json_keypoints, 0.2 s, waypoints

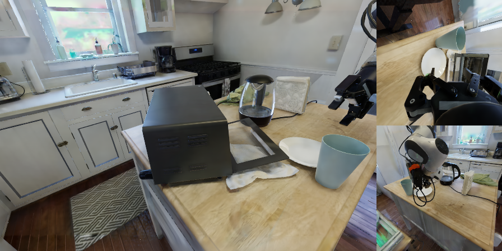R 377 -161 141, 21 66 -72, 35 63 69, 88. Camera 306 465 380, 71 -53 -47, -63 -78 -6
{"arm": {"points": [352.0, -240.7, 226.9, 358.0, -195.6, 103.5, 396.2, -126.9, 177.8]}}

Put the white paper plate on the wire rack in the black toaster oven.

{"arm": {"points": [292.9, -291.3, 166.3, 325.8, -231.4, 53.7, 362.1, -181.8, 142.7]}}
